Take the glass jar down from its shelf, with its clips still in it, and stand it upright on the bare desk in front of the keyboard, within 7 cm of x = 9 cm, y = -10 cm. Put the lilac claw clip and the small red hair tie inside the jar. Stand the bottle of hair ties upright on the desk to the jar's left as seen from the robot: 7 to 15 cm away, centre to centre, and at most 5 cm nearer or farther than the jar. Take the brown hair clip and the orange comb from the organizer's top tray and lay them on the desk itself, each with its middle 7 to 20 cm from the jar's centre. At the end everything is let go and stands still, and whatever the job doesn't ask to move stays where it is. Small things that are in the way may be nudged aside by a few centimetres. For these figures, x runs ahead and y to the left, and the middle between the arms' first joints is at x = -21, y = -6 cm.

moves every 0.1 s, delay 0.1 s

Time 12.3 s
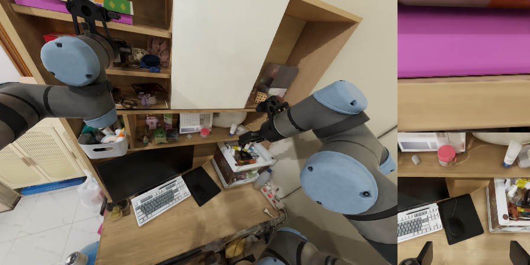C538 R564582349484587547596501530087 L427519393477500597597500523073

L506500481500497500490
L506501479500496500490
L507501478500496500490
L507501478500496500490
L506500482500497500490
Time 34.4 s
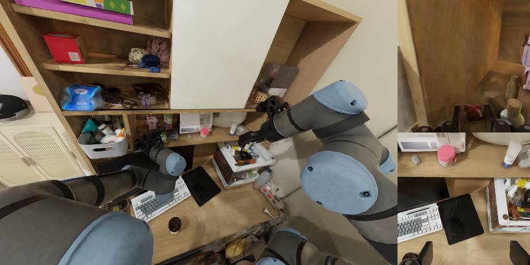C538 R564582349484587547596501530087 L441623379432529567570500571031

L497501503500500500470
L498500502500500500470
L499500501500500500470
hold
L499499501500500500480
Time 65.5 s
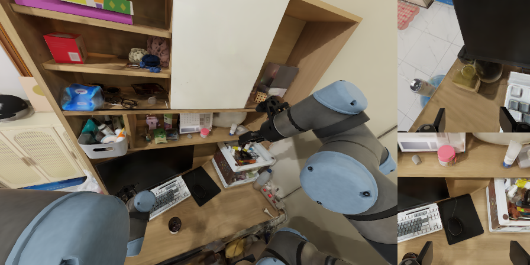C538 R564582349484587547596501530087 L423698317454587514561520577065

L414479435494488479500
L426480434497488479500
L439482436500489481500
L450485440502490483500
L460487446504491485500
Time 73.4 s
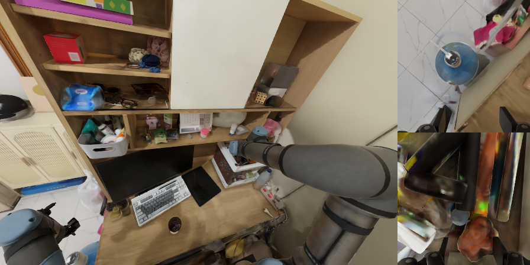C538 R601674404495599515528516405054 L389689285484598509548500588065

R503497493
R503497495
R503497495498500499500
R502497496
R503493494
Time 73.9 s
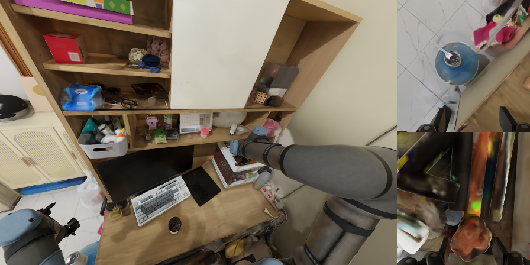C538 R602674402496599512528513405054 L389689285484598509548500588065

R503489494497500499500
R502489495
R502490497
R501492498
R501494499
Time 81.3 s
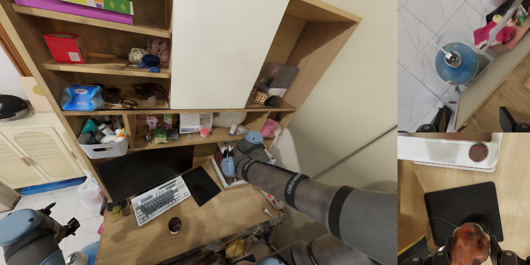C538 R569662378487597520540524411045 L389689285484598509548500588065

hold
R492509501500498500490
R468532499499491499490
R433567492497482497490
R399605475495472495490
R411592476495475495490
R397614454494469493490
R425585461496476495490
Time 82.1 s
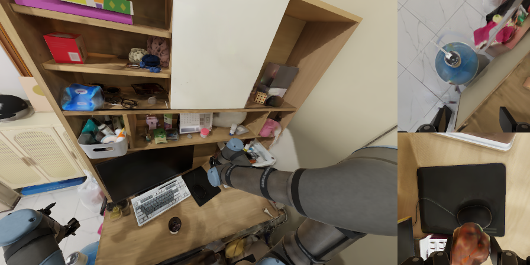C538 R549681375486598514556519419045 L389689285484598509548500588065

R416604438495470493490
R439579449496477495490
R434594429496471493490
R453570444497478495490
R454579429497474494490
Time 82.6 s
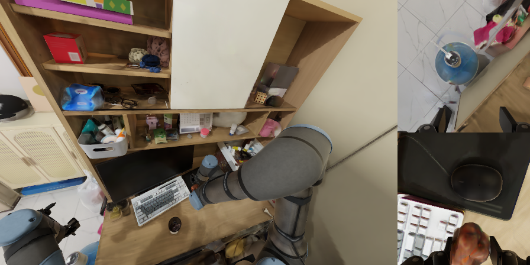C538 R526709360490599506577511437045 L389689285484598509548500588065

R462576426497474494490
R471565433498477494490
R481547450498484496490
R490529468499490497490
R495515483500495499490
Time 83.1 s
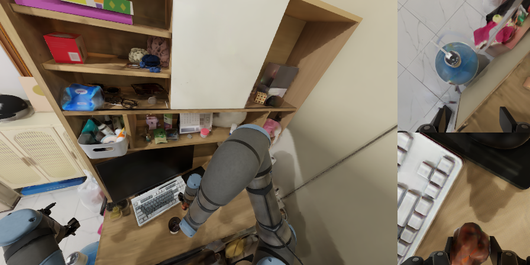C538 R514730340495600501591505458045 L389689285484598509548500588065

R498508492
R499504496
R500502498
hold
hold
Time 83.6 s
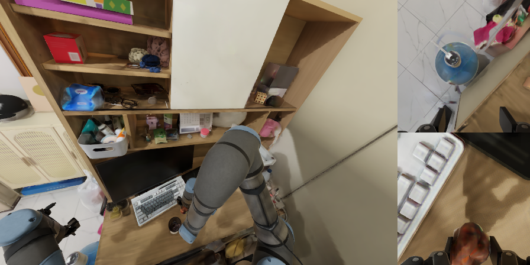C538 R514732338495600501592505460045 L389689285484598509548500588065

hold
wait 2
R500505501
R500511501
R500517501
R500521501
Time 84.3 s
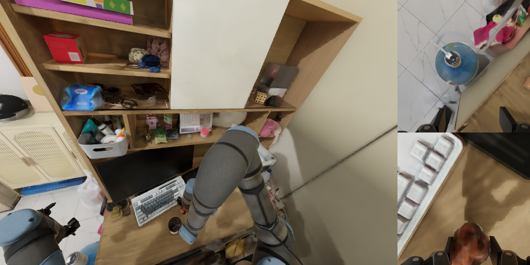C538 R514733338496600501592505460044 L389689285484598509548500588065

R500517501
R500515501
R500513501
R499510501500500500514
R499507501500500500514
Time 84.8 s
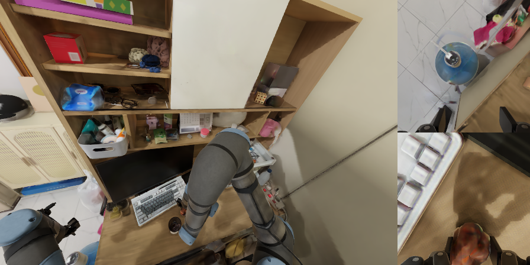C538 R514739338496600501592505460044 L389689285484598509548500588065

R499504500500500500514
R500502500500500500514
R500501500500500500512
hold
hold
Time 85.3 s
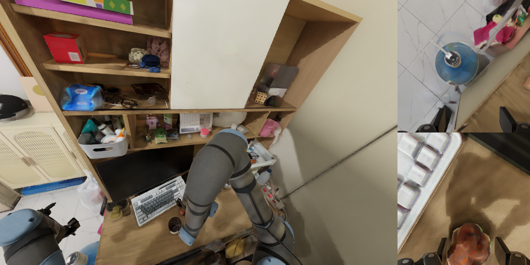C538 R514739338496600501592505460058 L389689285484598509548500588065

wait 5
R500494500
R500488500
R500482500
R500478500
R500476500
R500478500
R500478500499500500472
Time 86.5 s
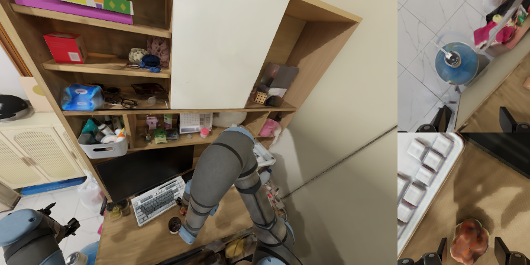C538 R514734338495600501592505460058 L389689285484598509548500588065

R500477500499500500472
R501482500499500500472
R501487500
R501493499500500500485
R501496499
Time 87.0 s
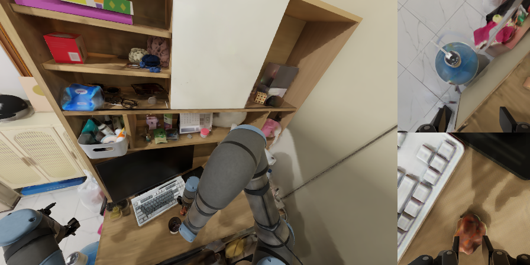C538 R514729338495600500592504460030 L389689285484598509548500588065

R501498499
hold
hold
hold
hold
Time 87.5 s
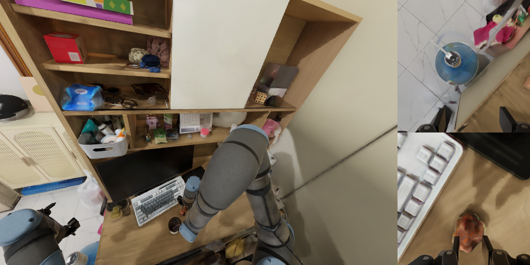C538 R514728338495600501592504460029 L389689285484598509548500588065

hold
R502496506500501500500
R510485521500506501500
R525466544500513502500
R545443568501521503500
R571419587501528504500
R563430572501524503500
R586414575502528504500
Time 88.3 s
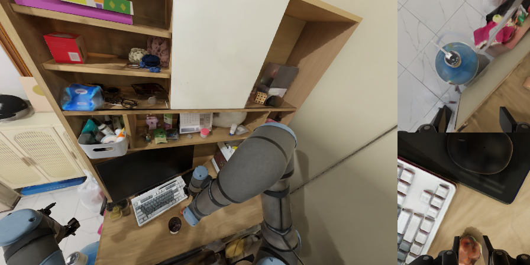C538 R526714355493600502583507444029 L389689285484598509548500588065

R568435553502520503500
R592417554502525503500
R573436538502519502500
R597418537502524503500
R576436525502518502500
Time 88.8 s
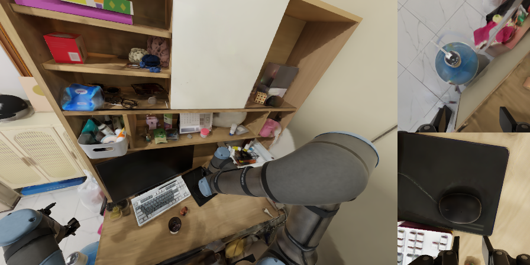C538 R550692370492599506567510426029 L389689285484598509548500588065

R596422520502522502500
R605415510502523502500
R586431505502519502500
R583434498502518502500
R564448495502514502500
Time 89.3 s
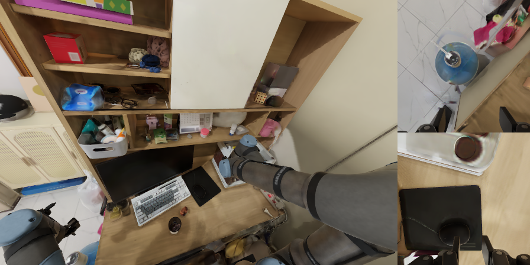C538 R575672374491599510551513415029 L389689285484598509548500588065

R545464495501510501500
R528477497501506501500
R515487498501503500500
R508493499
R504497500
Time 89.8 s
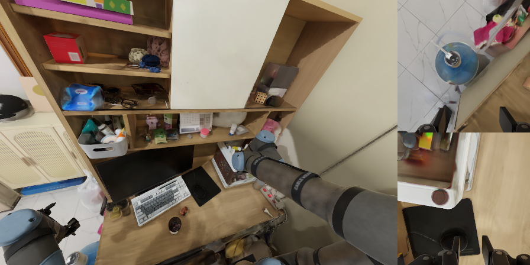C538 R588661373491599512542514410029 L389689285484598509548500588065

R502498500
hold
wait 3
R505500507500501500500
R518498524500504500500
R540497548500507500500
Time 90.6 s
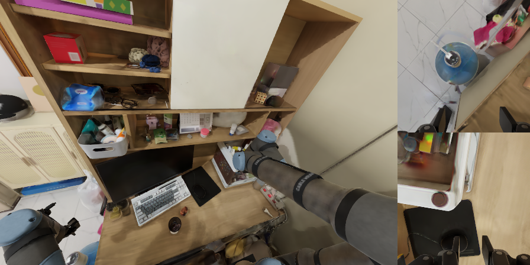C538 R589660373492599512541515410029 L389689285484598509548500588065

R567498572500511500500
R595501588501514500500
R581503572501512500500
R597508573501513500500
R606513567501513500500
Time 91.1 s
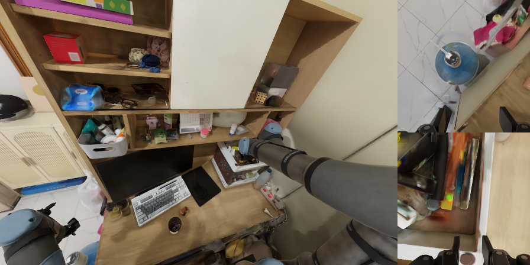C538 R608660393493599514532515406029 L389689285484598509548500588065

R609516560501513500500
R595516547500511500500
R568513531500508500500
R542509518500505500500
R522506509
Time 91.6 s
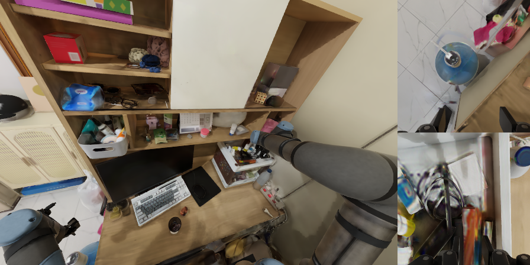C538 R637663408495599515520516403029 L389689285484598509548500588065

R510504504
R504503502
R501502501
hold
hold
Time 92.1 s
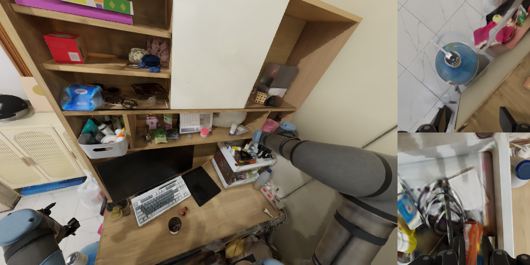C538 R641664410495599516519516403029 L389689285484598509548500588065

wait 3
R499506501498499499500
R499512501495499498500
R499518502493499498500
R499519501492499497500
R499521502491499497500
R499522502491499497500
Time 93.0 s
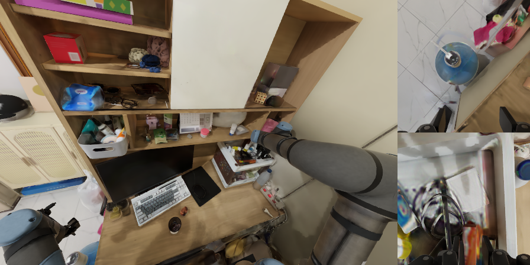C538 R641668410497599511519511403029 L389689285484598509548500588065

R499523502491499497500
R499521502491499497500
R499521501494499498500
R500520500496499499500
R500518500
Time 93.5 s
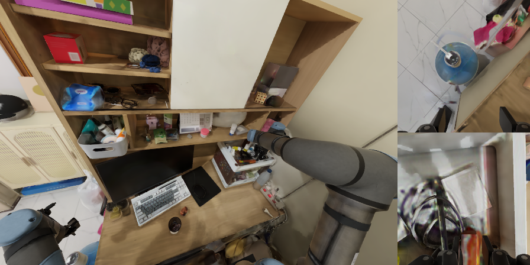C538 R640675411500600502521502402029 L389689285484598509548500588065

R500516500
R500512500
R500509500
R500506499499500500470
R500503499499500500470
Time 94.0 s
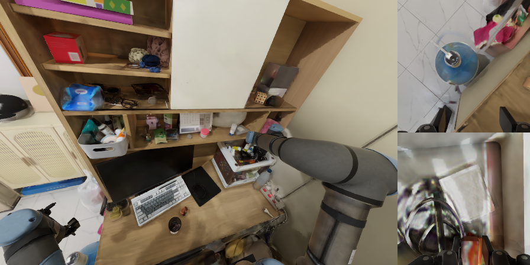C538 R640678411499600501521501402029 L389689285484598509548500588065

R500502499499500500470
hold
R500500500500500500480
R500500500500500500480
R500500500500500500480
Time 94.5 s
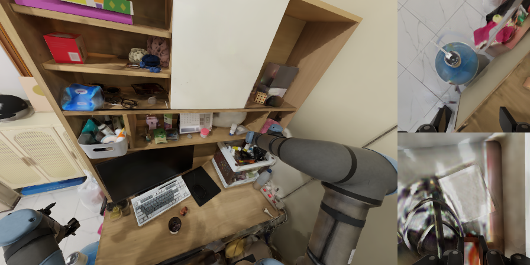C538 R640679411499600501521501402020 L389689285484598509548500588065

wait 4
R500494500
R500488500
R500484500
R500479500503500500490
R500475500506500501490
R500474500508500502490
R500473499509500503490
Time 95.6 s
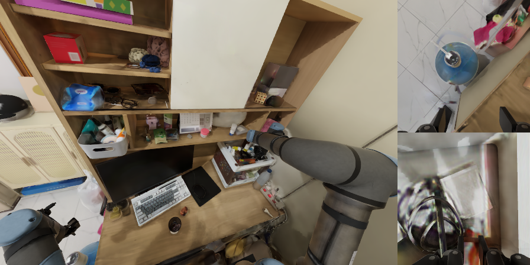C538 R640675411499600502521502402020 L389689285484598509548500588065

R501478499508500502490
R501477499508500502490
R501477499509500502490
R501475499510500503490
R501474499510500503490
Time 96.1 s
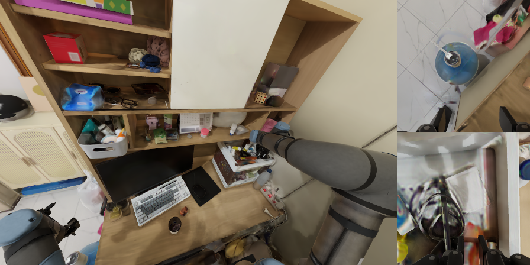C538 R640668411497599511521511403020 L389689285484598509548500588065

R501478499508500503490
R501484499506500502490
R501489499504500501490
R501493500
R501495500
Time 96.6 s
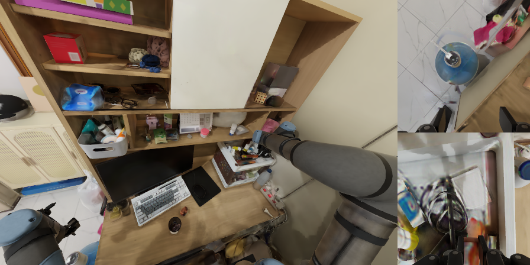C538 R640663410495598517520518404020 L389689285484598509548500588065

R501496500
R501497500
R500498500
hold
hold
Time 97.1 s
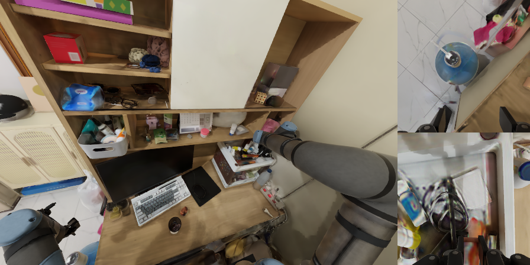C538 R640662410495598518520519404020 L389689285484598509548500588065

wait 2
R494499496
R479494484501498500490
R458488467502496500490
R437483445504494500490
R421481424505492500490
R413485406506490500490
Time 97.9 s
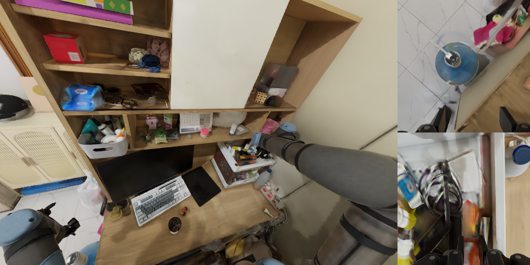C538 R632660403494598520523521405020 L389689285484598509548500588065

R432490422505492500490
R436497416505492501490
R443504415505492501490
R449508418505492501490
R460509431504494501490
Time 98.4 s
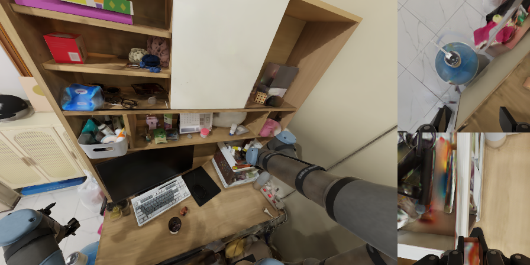C538 R610657379492597525531526409020 L389689285484598509548500588065

R473508452502495500490
R485505471
R492503485
R496502493
R498501497
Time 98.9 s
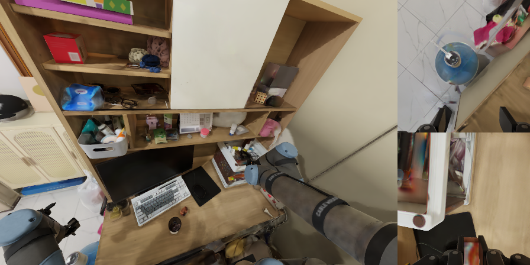C538 R602659365490596527535528411020 L389689285484598509548500588065

hold
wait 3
R495506502
R481523505498499501490
R460548507496496500490
R436577505493494500490
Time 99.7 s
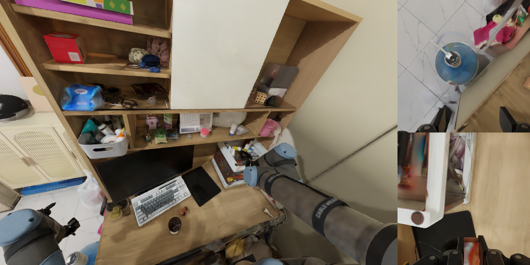C538 R599662365490596526536528411020 L389689285484598509548500588065

R413603497490491499490
R427587495491492499490
R418600481490491497490
R414609464489490496490
R431588466491492496490
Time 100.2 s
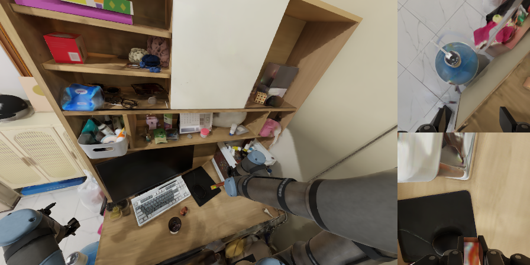C538 R575689364489598516544519412020 L389689285484598509548500588065

R430595450491491495490
R436595437491490494490
R451574447493492495490
R457574439493491494490
R466566438494491493490
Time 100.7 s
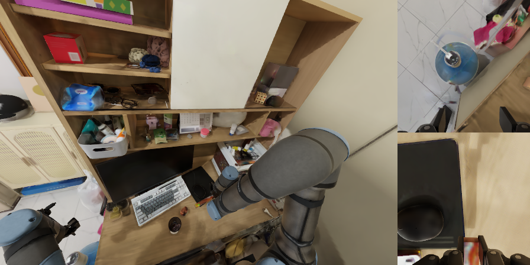C538 R555717349493600506553508416020 L389689285484598509548500588065

R474559439495492493490
R482546449496493494490
R490531465497496496490
R495518479498497497490
R498509489
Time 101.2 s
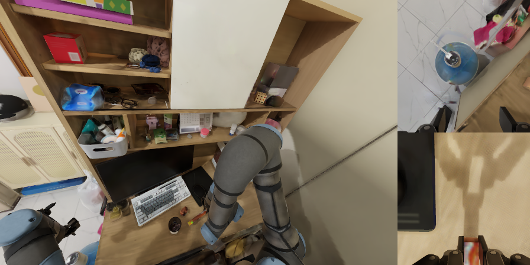C538 R548730335499600501559502419020 L389689285484598509548500588065

R499505495
R500502497
R500501499
R501501499
hold
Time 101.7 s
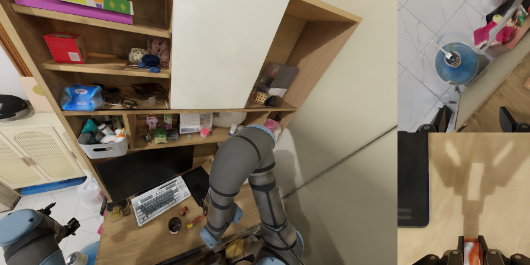C538 R548732333500600500560500420020 L389689285484598509548500588065

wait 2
R500506501
R500512501
R500517501
R499521501
R499520501
R499518501
R499512501500500501514
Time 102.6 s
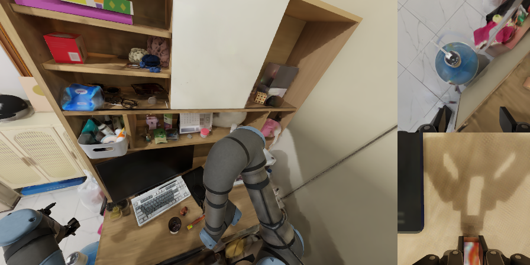C538 R548738333500600500560500420020 L389689285484598509548500588065

R499508501500500501513
R499504501500500501513
R500502500500500500513
R500501500500500500510
hold
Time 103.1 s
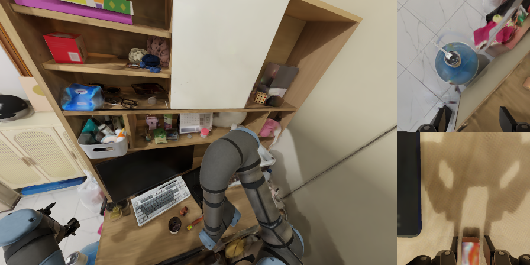C538 R548740333500600500560500420033 L389689285484598509548500588065

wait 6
R500494500
R500488500
R500482500
R500478500
R500476500
R500475500
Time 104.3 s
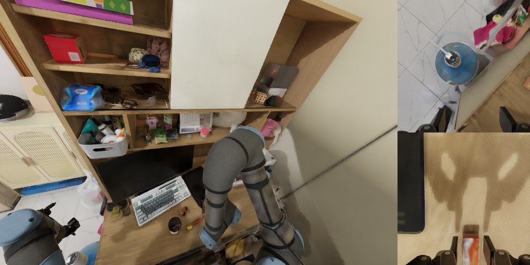C538 R548736333500600500560500420033 L389689285484598509548500588065

R500479500
R500478499500500500530
R501478499500500500530
R501483499500500500530
R501488499500500500530
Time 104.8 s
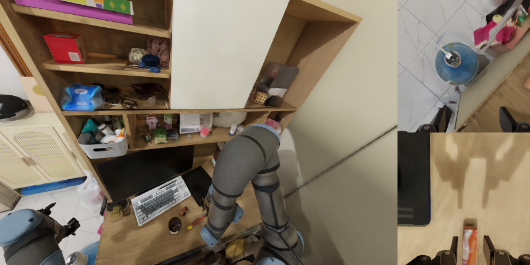C538 R548729333500600500560500420046 L389689285484598509548500588065

R500493499500500500517
R500496500
R500498500
hold
hold
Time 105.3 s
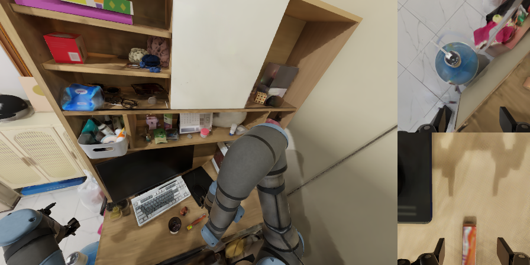C538 R548727333500600500560500420063 L389689285484598509548500588065

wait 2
R498498504502498500500
R490488516507493500500
R479473534515485500500
R463452554524476500500
R448427572533468499500
